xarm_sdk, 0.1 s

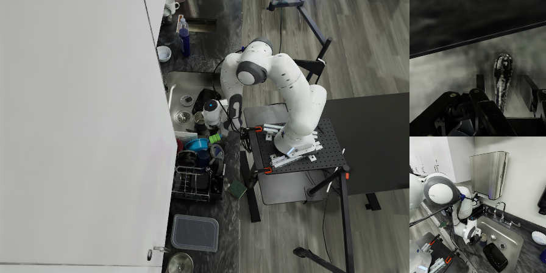R 379 -158 22, -8 3 -100, 43 90 0, 42. Camera 524 559 1489, -5 -44 -89, -99 12 0
arm.set_servo_cartesian([379.4, -157.9, 21.7, -179.8, -4.9, 154.5])
arm.set_gripper_position(411)

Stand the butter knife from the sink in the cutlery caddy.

arm.set_servo_cartesian([383.5, -159.5, 14.0, -180.0, -3.2, 153.5])
arm.set_gripper_position(409)
